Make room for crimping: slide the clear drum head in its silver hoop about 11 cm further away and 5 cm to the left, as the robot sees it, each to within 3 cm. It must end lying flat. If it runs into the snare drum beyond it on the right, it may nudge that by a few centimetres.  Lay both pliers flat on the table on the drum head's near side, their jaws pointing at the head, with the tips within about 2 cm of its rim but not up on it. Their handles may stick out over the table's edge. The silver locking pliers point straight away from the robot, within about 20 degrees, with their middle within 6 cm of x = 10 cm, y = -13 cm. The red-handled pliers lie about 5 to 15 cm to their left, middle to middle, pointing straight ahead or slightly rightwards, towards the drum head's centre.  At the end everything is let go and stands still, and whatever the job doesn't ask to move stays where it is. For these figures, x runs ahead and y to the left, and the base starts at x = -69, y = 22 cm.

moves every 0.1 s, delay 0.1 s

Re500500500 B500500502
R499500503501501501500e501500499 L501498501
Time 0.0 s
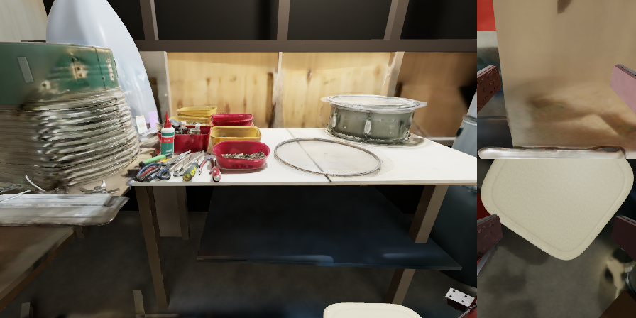C523 R603626318497598520581491557094e643603289 L379565302502600499400502500094e339533275 E500523

R499500506502502502500e502501497 L501498501
R499500509503503502500e504501496
R500500512504503503500e505500495
R501499515504504503500e506501493
R502499517505505504500e507500493
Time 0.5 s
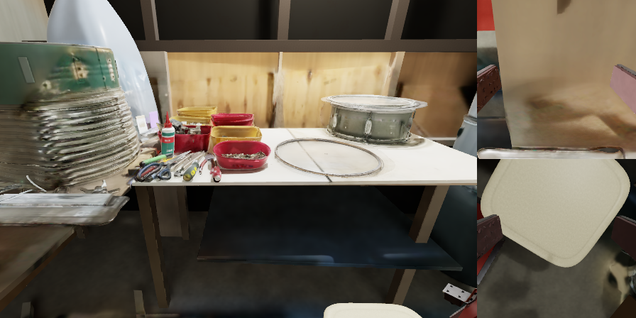C523 R602626322494597525585492553094e645603287 L379565302502600499400502501094e339533275 E500523

R503498520506506504500e508501491
R506498523507507504500e509500490
R508497526508508504500e510500488
R512495528509508504500e511500487
R516494531510509504500e511500486
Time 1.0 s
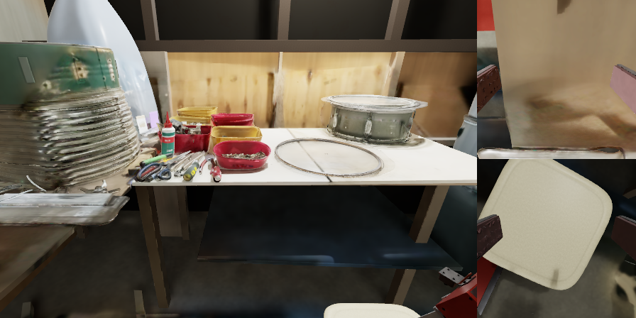C523 R606624335490592538591493540094e650603281 L379565302502600499400502501094e339533275 E500523

R521493533510509503500e512499485
R525490534512509502500e512498485
R531488535513510501500e513498483
R536486535514511500500e513497482
R542483535515511498500e513496481
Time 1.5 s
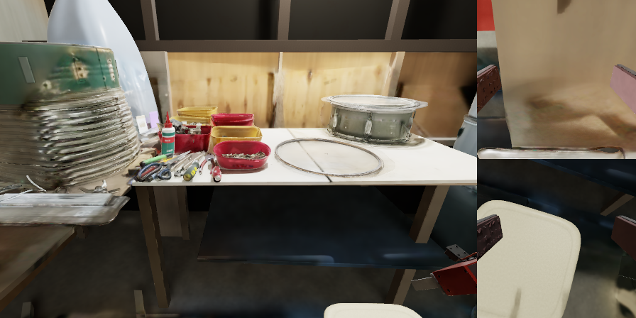C523 R620619353496581559597490521094e656602272 L379564302502600499400502501094e339533275 E500523

R548480534515510497500e513495480
R553476531516510495500e513494479
R558472528517510493500e514493478
R562468524517510492500e513492477
R565464519517510490500e513490477
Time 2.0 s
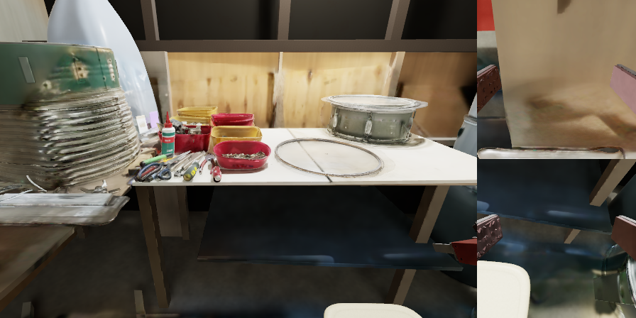C523 R648606370515559579598478497094e663599261 L379564302502600499400502501094e339533275 E500523

R566459515517509487500e512489476
R566454510516508485500e512488476
R564450504516507483500e511487475
R561446499516506481500e511486473
R557443494515505479500e510484473
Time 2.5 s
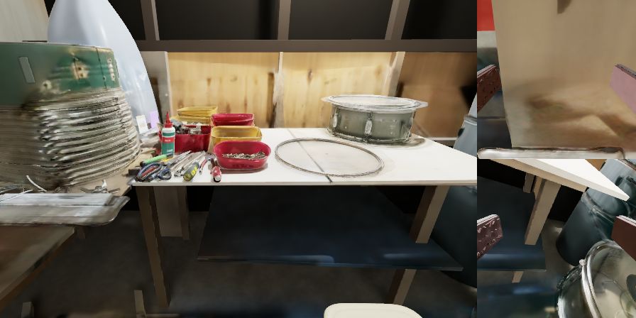C523 R683581374539525588586457474094e669593248 L379564302502600499400502501094e339533275 E500523

R551439489514504477500e509483474
R543438486512503475500e508481475
R534437484511501474500e507480475
R524436482509500472500e506479476
R515439481507499471500e505477476
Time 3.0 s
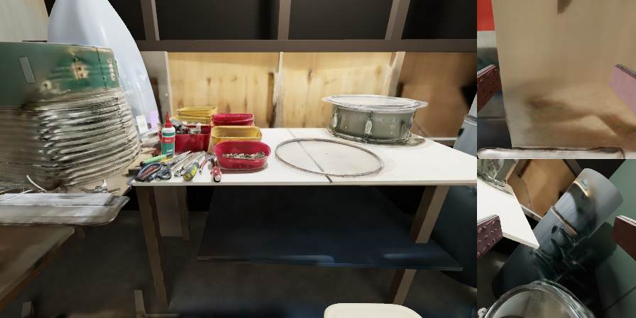C523 R704548367545485588559431458094e673583235 L379564302502600499400502501094e339533275 E500523

R505442481506498470500e504476477
R497446481504497469500e502476478
R488454483502495469500e501473479
R480465486499494469500e500472480
R474472487497494468500e499472481
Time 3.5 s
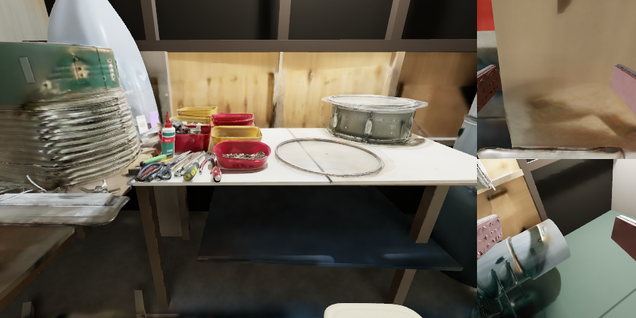C523 R702522358522460589518412456094e674570224 L379564302502600499400502501094e339533275 E500523

R470480488495493468500e498471482
R468489488493492470500e497469483
R466499489490491471500e496470485
R467508488488491471500e495471487
R470516487487491471500e494470488
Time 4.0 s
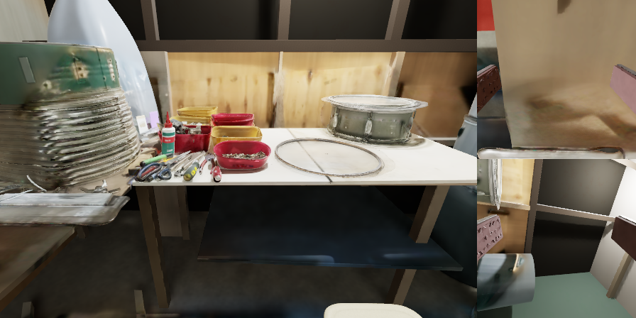C523 R685518352487470595473409468094e673555216 L379564302502600499400502501094e339533275 E500523

R473523485485491472500e493470490
R477529483483491474500e492470491
R481533479482491475500e491470493
R486536475481491477500e490471494
R491537471480492478500e489472495
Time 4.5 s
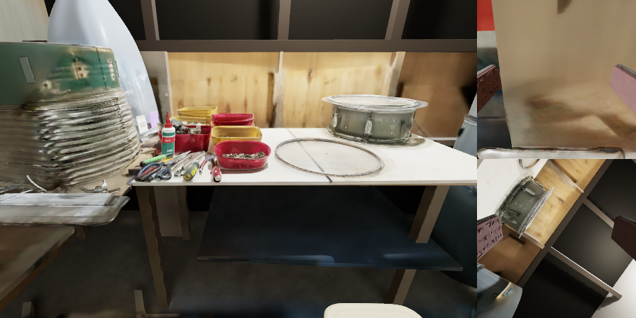C523 R675533341466511593437424486094e668539212 L379564302502600499400502501094e339533275 E500523

R496537467479493479500e488472496
R500535462479494481500e488473497
R503532459478494483500e488474498
R506528456477495484500e488475501
R507524453477496486500e487476501
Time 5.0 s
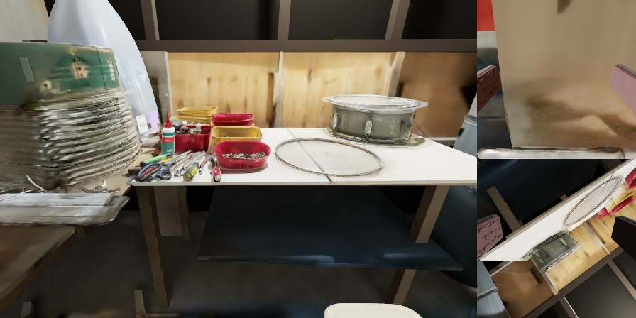C523 R675550321468557576415447503094e662526210 L379564302502600499400502501094e339533275 E500523

R509519451478497487500e487477501
R509514450479497488500e487478502
R509509450479498490500e487479503
R508505450479499491500e487480504
R507501451480499491500e487482504
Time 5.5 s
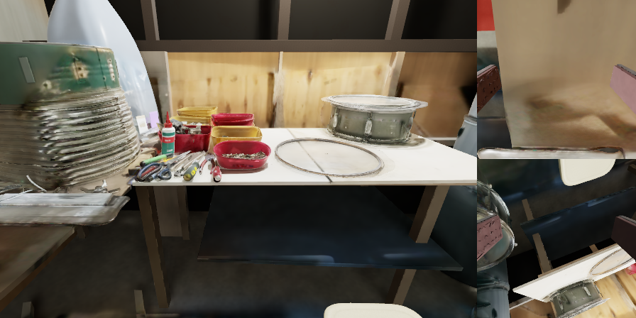C523 R680557295480586546406469516094e655514211 L379564302502600499400502501094e339533275 E500523

R506496453481500492500e487483504
R504493454482501494500e488484504
R502491457484501495500e488486504
R501489461485502495500e489487504
R500488464486502496500e490488504
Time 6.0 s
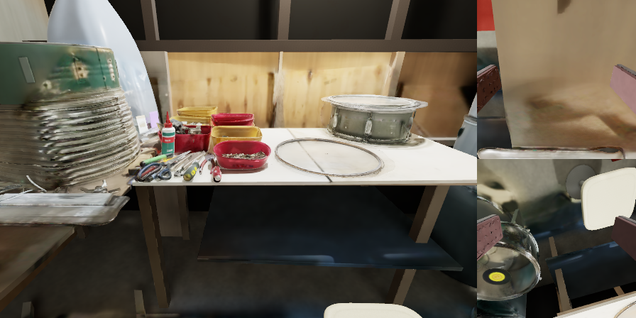C523 R682553272491598517404486525094e649506213 L379564302502600499400502501094e339533275 E500523

R498487467487502497500e491490504
R497487471488502497500e492491504
R497488475490502497500e492492503
R497489479492501498500e493493502
R497491483493501499500e495495502
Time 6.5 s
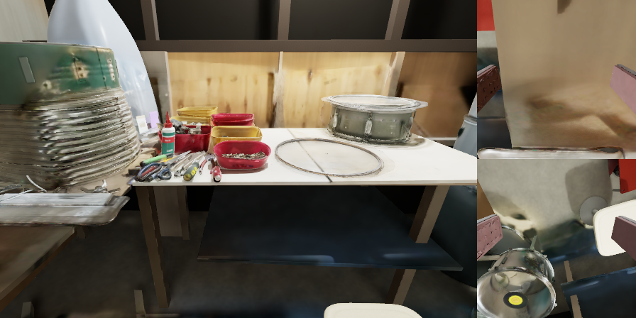C523 R681547258496600499405496530094e645502215 L379564302502600499400502501094e339533275 E500523

R497493486494501499500e496496502
R497495490496501499500e497497501
R498497495e498498500
R500499498e499499501
hold
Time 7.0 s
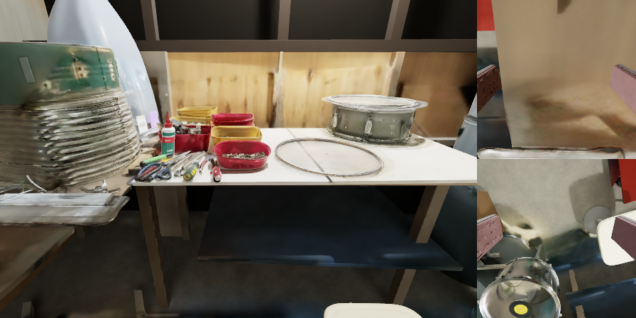C523 R680545254497600493405499532094e644500216 L379564302502600499400502501094e339533275 E500523

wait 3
B505501505
B510501511
B514502516
B517502519
B518503520
